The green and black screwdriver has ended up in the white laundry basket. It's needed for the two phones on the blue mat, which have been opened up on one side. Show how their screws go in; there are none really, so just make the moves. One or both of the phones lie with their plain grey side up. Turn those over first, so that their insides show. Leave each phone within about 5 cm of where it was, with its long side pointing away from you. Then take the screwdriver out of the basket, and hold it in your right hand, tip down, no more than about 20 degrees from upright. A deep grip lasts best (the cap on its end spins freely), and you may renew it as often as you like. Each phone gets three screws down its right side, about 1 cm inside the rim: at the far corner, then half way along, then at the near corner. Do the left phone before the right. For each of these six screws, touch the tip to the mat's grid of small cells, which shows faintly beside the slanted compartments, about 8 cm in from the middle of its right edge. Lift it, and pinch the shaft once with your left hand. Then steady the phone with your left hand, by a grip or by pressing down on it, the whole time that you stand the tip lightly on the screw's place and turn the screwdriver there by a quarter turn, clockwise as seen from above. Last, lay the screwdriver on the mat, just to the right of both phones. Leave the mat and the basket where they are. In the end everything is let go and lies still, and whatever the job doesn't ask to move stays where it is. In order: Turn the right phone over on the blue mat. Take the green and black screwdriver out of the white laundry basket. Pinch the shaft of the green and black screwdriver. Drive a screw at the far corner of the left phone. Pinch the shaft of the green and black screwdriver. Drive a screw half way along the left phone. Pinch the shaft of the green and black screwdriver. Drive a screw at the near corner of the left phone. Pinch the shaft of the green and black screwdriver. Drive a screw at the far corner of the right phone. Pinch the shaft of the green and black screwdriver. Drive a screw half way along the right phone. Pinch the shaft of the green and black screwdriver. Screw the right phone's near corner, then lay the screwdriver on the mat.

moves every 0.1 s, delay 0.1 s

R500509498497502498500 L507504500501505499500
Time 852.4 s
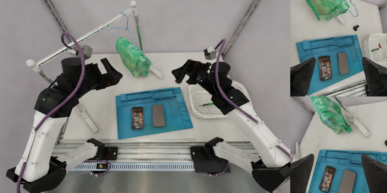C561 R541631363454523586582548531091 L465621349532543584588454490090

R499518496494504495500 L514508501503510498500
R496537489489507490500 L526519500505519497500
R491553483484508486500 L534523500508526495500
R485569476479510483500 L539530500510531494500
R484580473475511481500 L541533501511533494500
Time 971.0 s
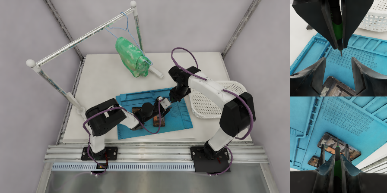C561 R538684351496599515556514419011 L536694353582511556554517418049

R489495496498499507490
R494499499499500503490 L500500500500499500460
R495499500 L500500500500499500460
R495499500 L500500500500500500462
R495499500 L500500500500500500489
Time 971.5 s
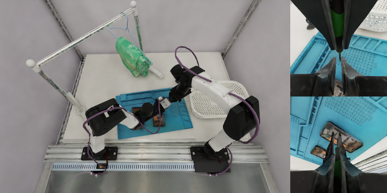C561 R537683350492599514556516419011 L536694353582511556554517418005

R495499500 L500500499500500500495
R496500499
R496500499
R496500499
R496500499
R497500499
R497500498 L500500500500500500523
R497500498 L500500500500500500523
R497500499 L500500500500500500519
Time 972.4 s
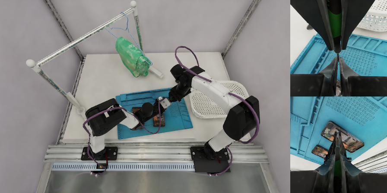C561 R536682350490599513556516419011 L536694353582511557555517418023

hold
R502501501
R503501502
R503501502
R502501502 L498501499
R502501501 L495501498499502500500
R501501500501496499490 L486511492487506502500
R501502499502491498490 L478521486474509505500
R499503494504478497490 L465527476451515507500
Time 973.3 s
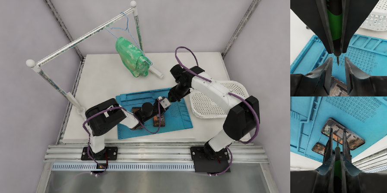C561 R535682350489599512556516419011 L534696353583516554553513416024

R498504490505465496490 L459526464432519508500
R496506485507451496490 L459517461422521506500
R495508483509441495490 L463506460418522504500
R493510480510433495490 L472506467426520502500
R491510478511427495490 L477508472435518501500
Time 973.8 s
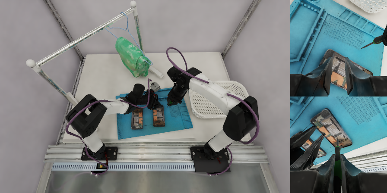C561 R533684343488599511590516459011 L521696354588544519540454421024

R490510477511425496490 L487520480455513502500
R489509477511424497490 L493523488472508501500
R488508477511427497490 L496513489485504500500
R487507478510430498490 L498503494493502499500
R487507480509438500490 L498497496495502498500
